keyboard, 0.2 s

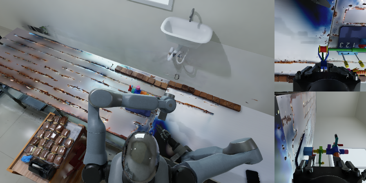R 159 1117 460, -65 -2 76, 2 -100 -1, 45. L 209 1027 586, 13 86 49, -95 -4 32, 17. Camera 1229, 1 83 56, 100 -2 0

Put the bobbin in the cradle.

R> z2 L> f1 z20
